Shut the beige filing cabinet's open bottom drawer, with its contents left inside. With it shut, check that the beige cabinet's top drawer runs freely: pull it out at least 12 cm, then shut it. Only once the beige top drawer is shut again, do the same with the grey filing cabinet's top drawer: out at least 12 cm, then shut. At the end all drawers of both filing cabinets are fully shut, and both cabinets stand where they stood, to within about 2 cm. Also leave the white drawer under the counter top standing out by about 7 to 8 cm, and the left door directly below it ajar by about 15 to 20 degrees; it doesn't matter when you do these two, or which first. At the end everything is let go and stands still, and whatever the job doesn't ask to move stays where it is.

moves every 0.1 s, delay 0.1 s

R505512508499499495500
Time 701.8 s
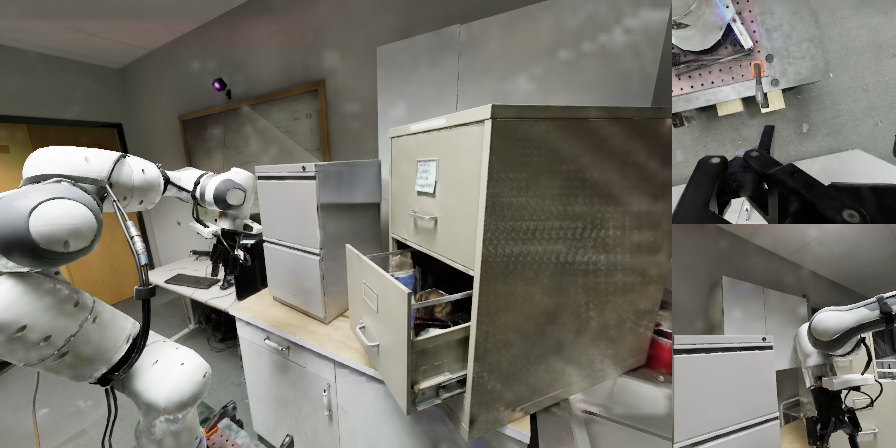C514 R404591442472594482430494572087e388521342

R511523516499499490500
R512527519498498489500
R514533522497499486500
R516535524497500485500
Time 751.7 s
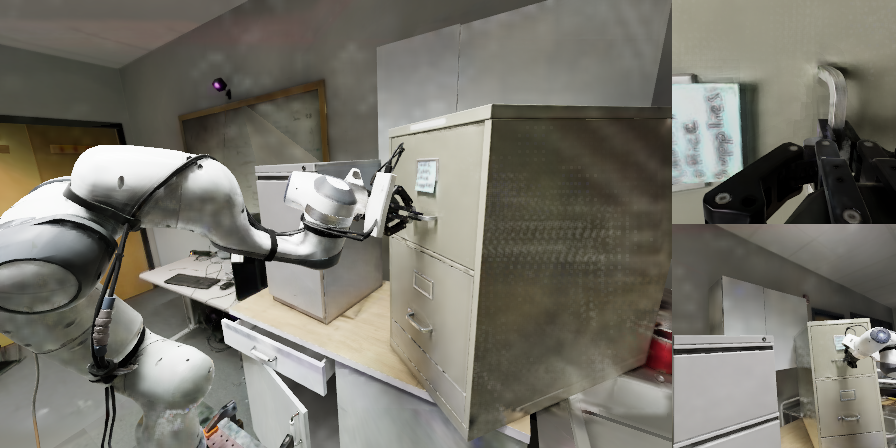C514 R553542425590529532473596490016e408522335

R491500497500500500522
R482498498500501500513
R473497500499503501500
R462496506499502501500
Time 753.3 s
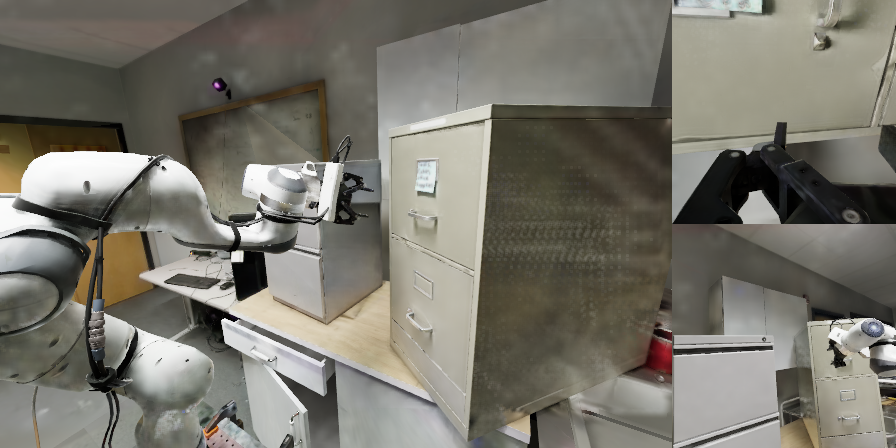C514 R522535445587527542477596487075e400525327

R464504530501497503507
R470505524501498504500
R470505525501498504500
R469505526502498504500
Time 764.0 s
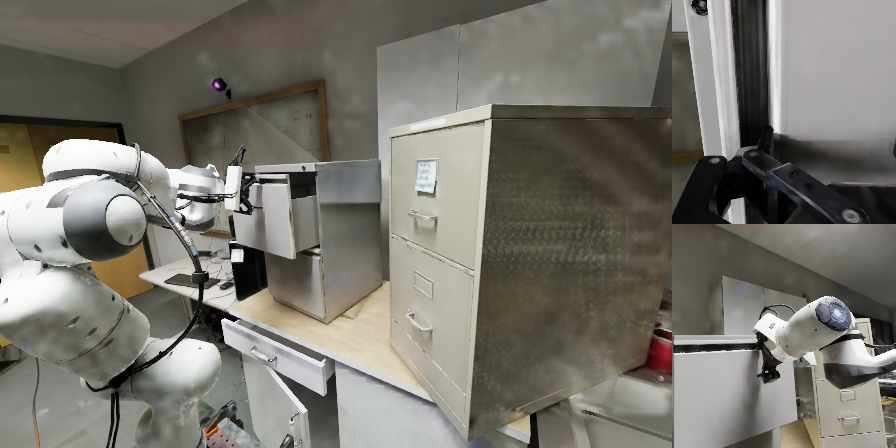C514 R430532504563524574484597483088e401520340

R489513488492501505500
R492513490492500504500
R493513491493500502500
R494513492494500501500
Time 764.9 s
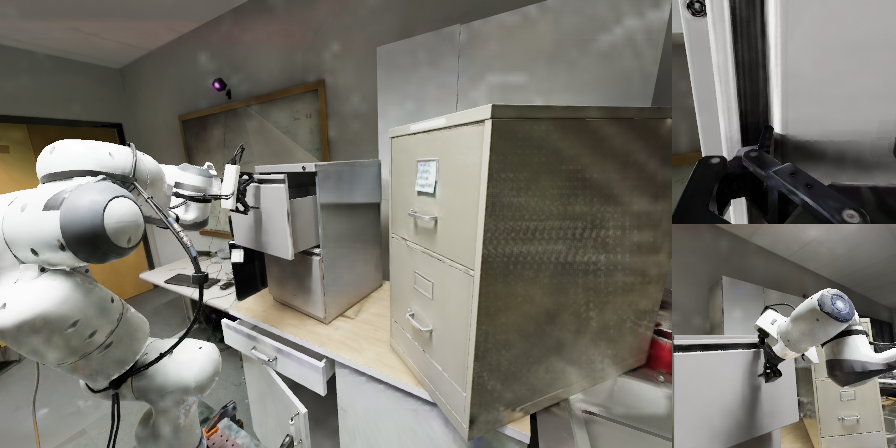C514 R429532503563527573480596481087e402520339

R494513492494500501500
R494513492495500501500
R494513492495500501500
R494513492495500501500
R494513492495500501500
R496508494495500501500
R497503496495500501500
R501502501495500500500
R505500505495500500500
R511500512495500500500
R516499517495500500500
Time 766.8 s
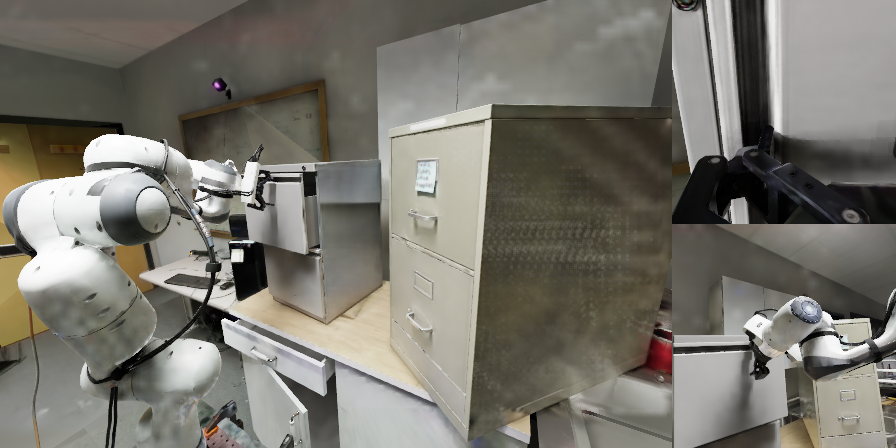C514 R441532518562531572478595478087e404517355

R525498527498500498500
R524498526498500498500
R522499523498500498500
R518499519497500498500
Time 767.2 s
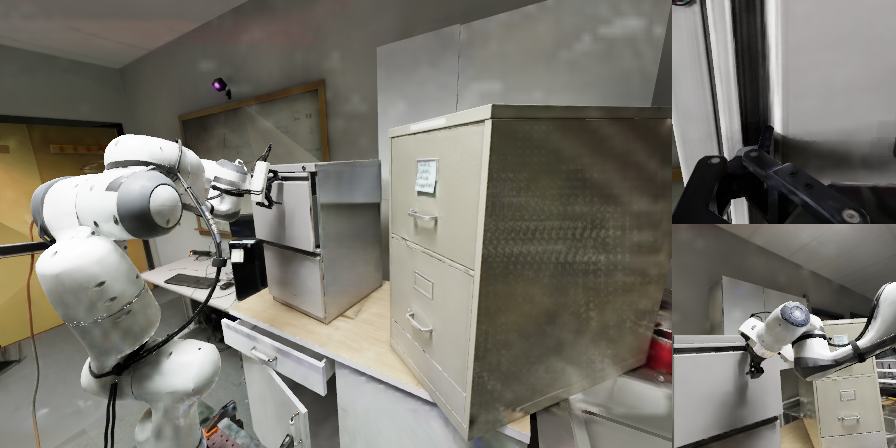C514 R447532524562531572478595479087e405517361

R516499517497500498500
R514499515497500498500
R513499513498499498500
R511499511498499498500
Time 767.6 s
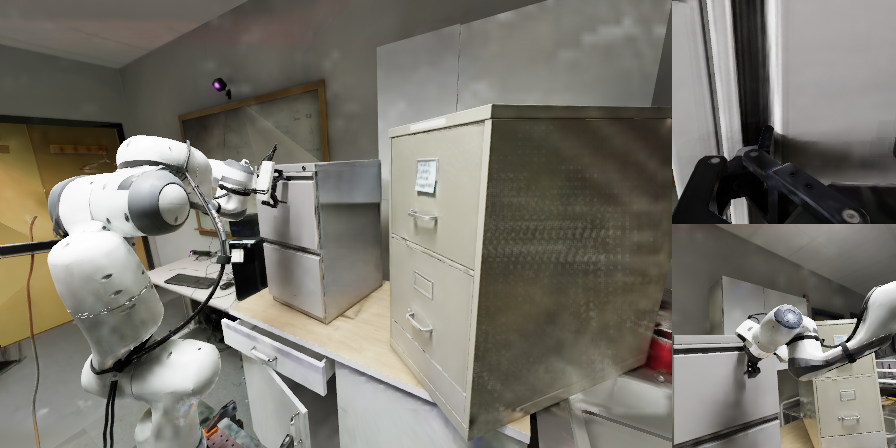C514 R451532529563531572478595479087e406517366

R510499510498499498500
R510499509497499498500
R510499509497499498500
R509499508497499498500
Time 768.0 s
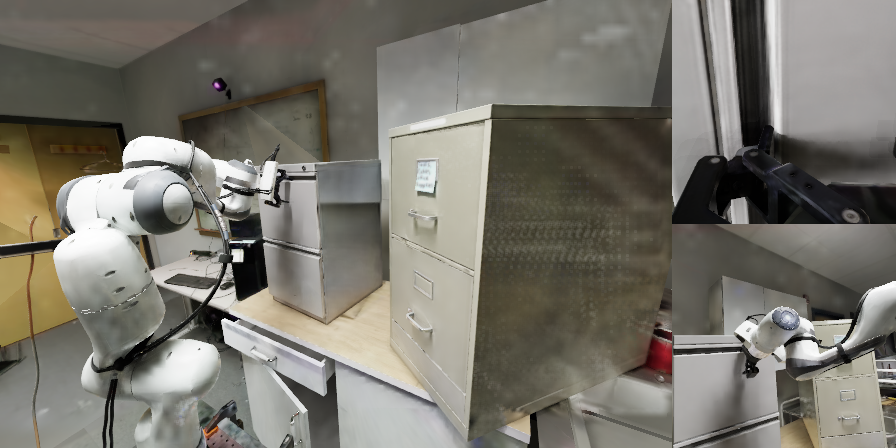C514 R452532530562530572478595479087e406517368

R509499508497500498500
R509499508497500498500
R509499508497500498500
R509499508497500498500
R509499508497500498500
R509499508497500498500
R509499508497500498500
R509499508497500498500
R509499508497500498500
R509499508497500498500
R509499508497500498500
R509499508497500498500
R509499508497500498500
R504498503497500498500
R500497498497500498500
R496496493497500498500
R491494488497500498500
R486493481497500498500
R480491474497500498500
R471488463497500498500
R465485453497500498500
R471485456
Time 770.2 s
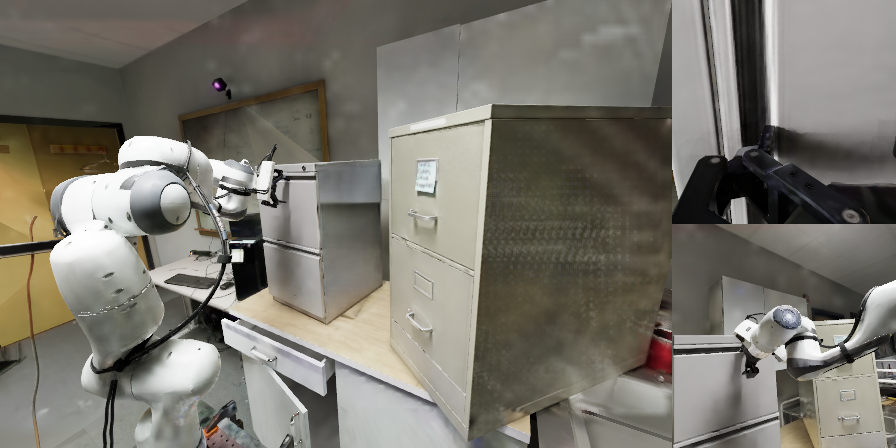C514 R447531528562530572479595478087e406517365

R473482453
R476482454
R477482456
R480484461
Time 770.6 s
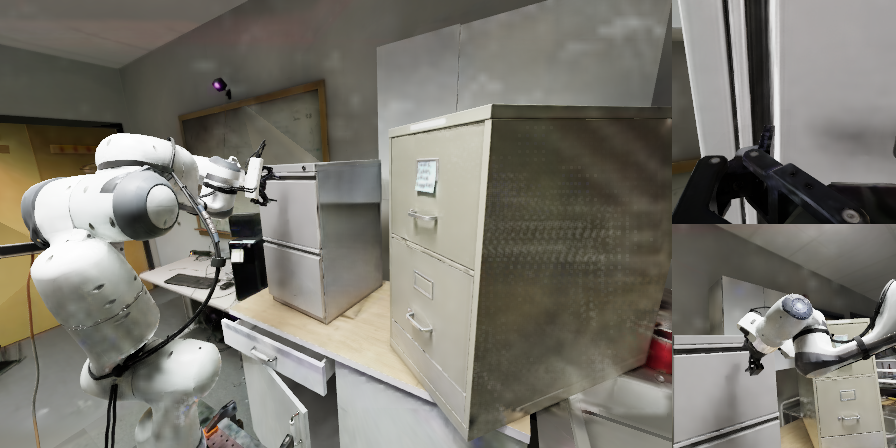C514 R440527520562530573479595478087e404517357

R479478460
R477472458
R482475463
R487482469
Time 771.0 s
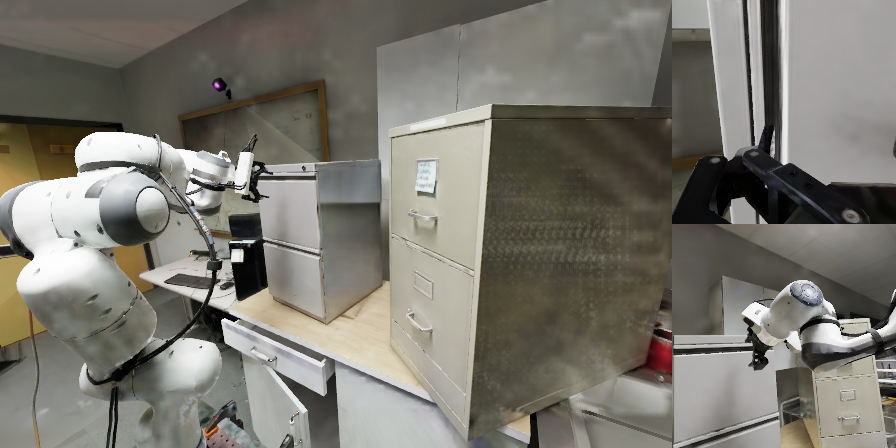C514 R434522514562530572479595479087e404518351

R493490476
R497496481497501499500
R497497483497501499500
R497496483
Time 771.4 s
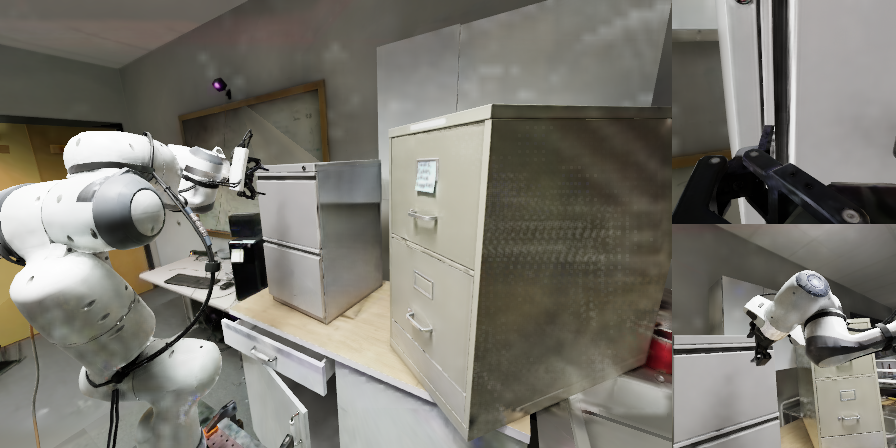C514 R434520512562530572479595478087e404518348

R496495485
R497496488
R498498493
R500500498
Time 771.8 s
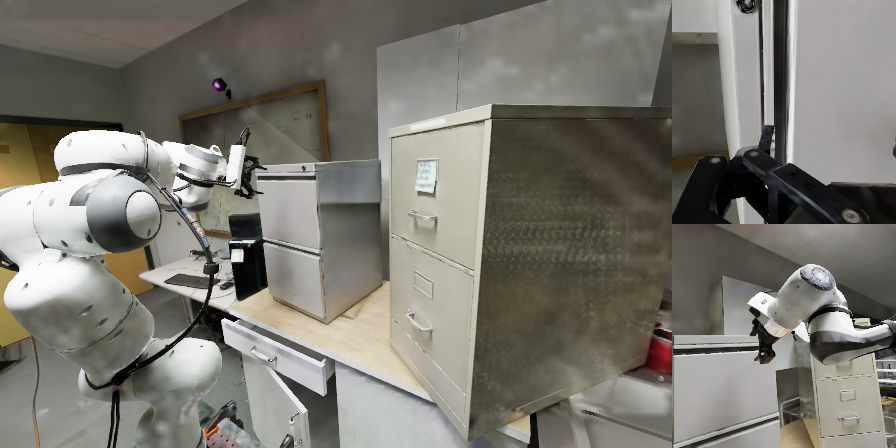C514 R433519507563531571480595477087e404519346

hold
R500501503
R500500503
R500500503
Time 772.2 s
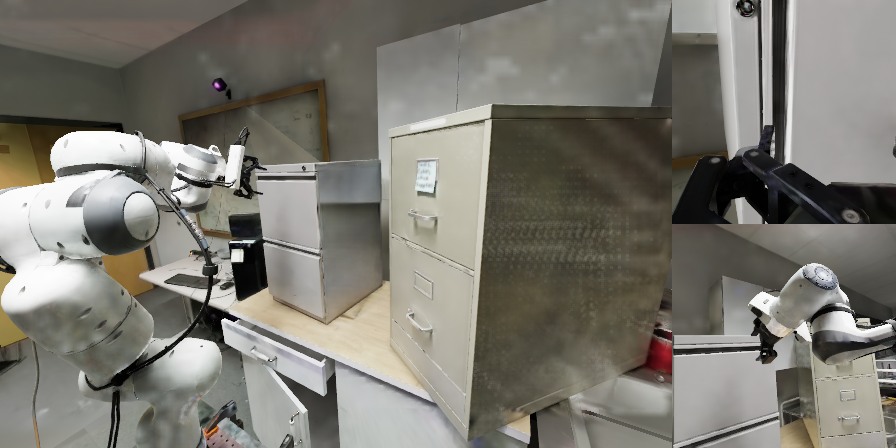C514 R433519507563531571480595476087e404519345

R500500503
R500500503
R500500503
R500499503
R500499503
R500498502
R500498502
R500497502
R500497502
R500498502
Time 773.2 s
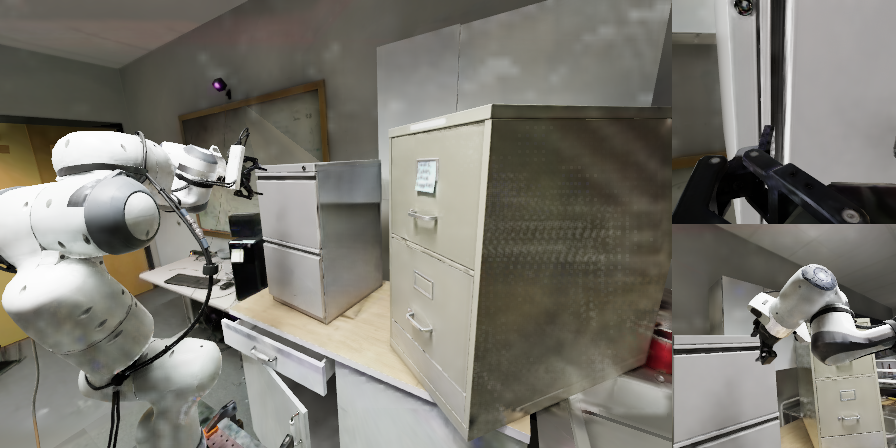C514 R433519507563531571480595476087e404519345

hold
hold
hold
hold
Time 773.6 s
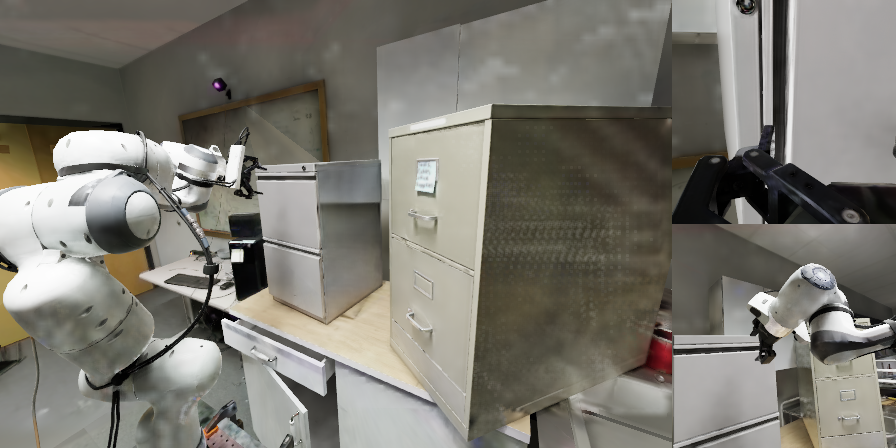C514 R433519508563531571480595476087e404519345

hold
hold
hold
hold
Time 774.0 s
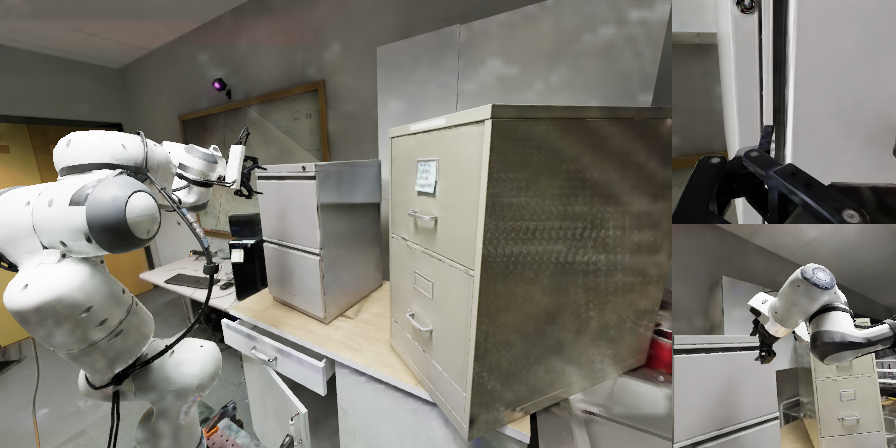C514 R433519508563531571480595476087e404519346

hold
hold
hold
hold
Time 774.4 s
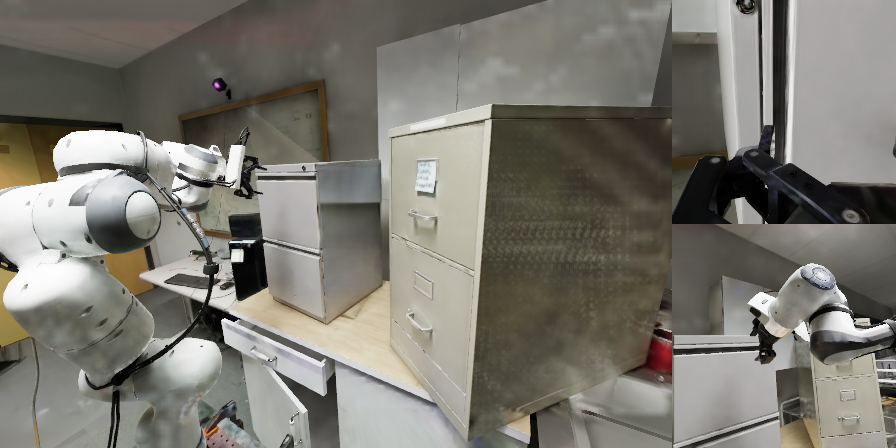C514 R433519508563531571480595476087e404519346

hold
hold
hold
hold
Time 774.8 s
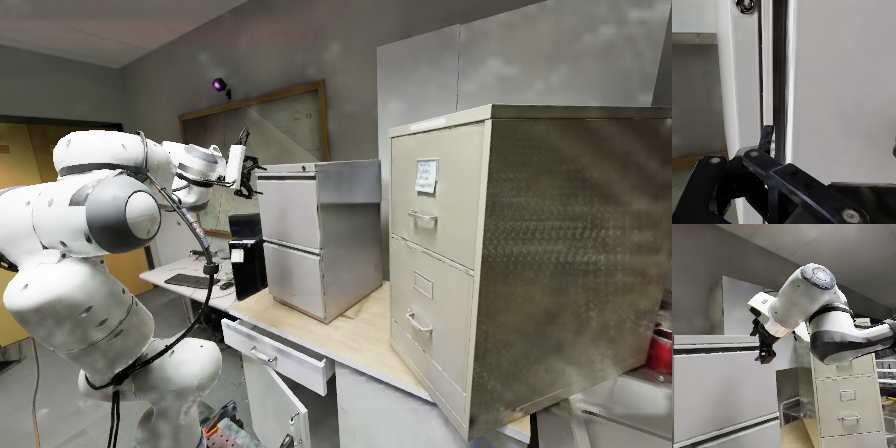C514 R433519508563531571480595476087e404519346

done
